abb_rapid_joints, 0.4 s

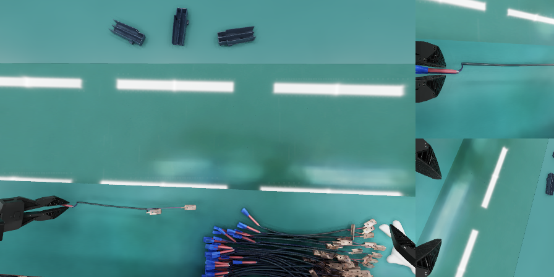R joints 26 -25 -45 -145 32 72 97, 273 -443 221, 53 23 -82, 38 -93 -1, 92. L joints 89 91 38 -62 24 -52 -51, 210 517 57, -3 -51 -86, -100 7 0, 11. Camera 412 -5 725, 6 6 -100, 3 -100 -6
T_ROB_R: MoveAbsJ [25.9,-25.2,-45.2,-145.4,31.9,71.7,97.3], vmax, fine, tool0;
T_ROB_R: g_MoveTo 92.4;
T_ROB_L: MoveAbsJ [88.8,90.7,38.0,-61.9,24.5,-51.5,-51.5], vmax, fine, tool0;
T_ROB_L: g_MoveTo 10.5;

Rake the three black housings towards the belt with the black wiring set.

T_ROB_L: MoveAbsJ [88.9,90.9,38.1,-61.7,24.9,-51.7,-51.3], vmax, fine, tool0;
T_ROB_L: g_MoveTo 0.0;
